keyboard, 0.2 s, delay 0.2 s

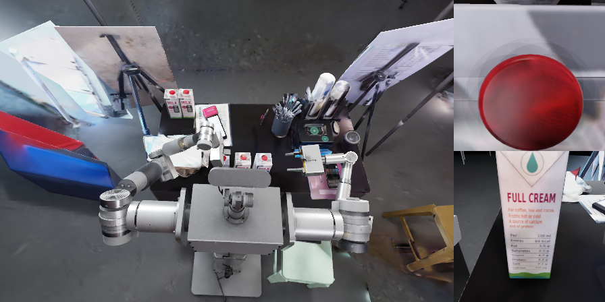R 334 1148 561, -98 18 -1, -1 -1 100, 79. L -3 1133 563, 20 98 0, 1 0 -100, 79. Camera 1310, 2 88 48, 100 -2 0

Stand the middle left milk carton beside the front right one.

L> a19 r39 w9
